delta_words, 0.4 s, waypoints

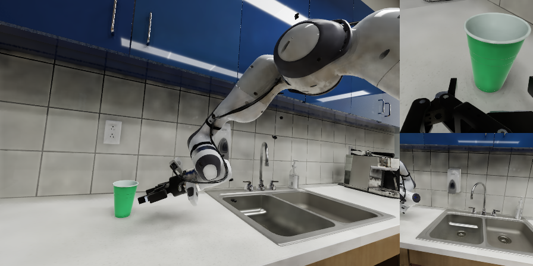R -199 220 619, -93 37 -2, -2 0 100, 87. Camera 297, 0 -6 100, 100 -8 0

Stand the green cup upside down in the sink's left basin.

R left 60 down 32 away 10 cw 1
